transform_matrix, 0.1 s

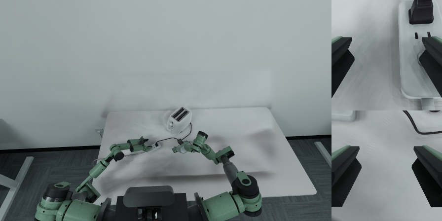R 426 -174 190, 49 16 -85, 46 -88 10, 48. L 532 51 48, 41 -67 -62, -89 -44 -10, 58. Camera -129 -35 1272, 64 -4 -77, -5 -100 2
right matrix: 0.737 0.461 0.495 0.426 0.443 -0.882 0.162 -0.174 0.511 0.100 -0.854 0.190; gripper: 0.048
left matrix: 0.208 -0.890 0.405 0.532 -0.598 -0.444 -0.667 0.051 0.774 -0.103 -0.625 0.048; gripper: 0.058

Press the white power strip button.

right matrix: 0.734 0.466 0.494 0.424 0.444 -0.880 0.170 -0.170 0.514 0.095 -0.852 0.188; gripper: 0.050
left matrix: 0.209 -0.890 0.406 0.532 -0.597 -0.444 -0.668 0.051 0.775 -0.103 -0.624 0.048
